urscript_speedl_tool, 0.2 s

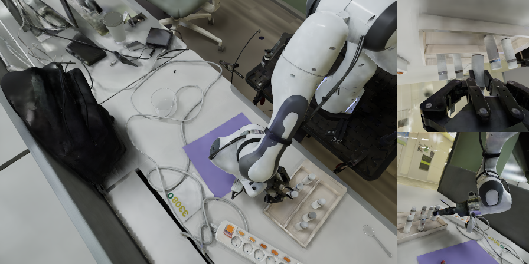R 306 886 214, 79 56 -26, 42 -17 89, 23. Camera 983, -1 89 46, 100 1 0

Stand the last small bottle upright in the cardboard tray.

speedl(in_tool([0.050, -0.012, 0.051, -0.12, -0.03, -0.52]), a=5)
rq_move(255)
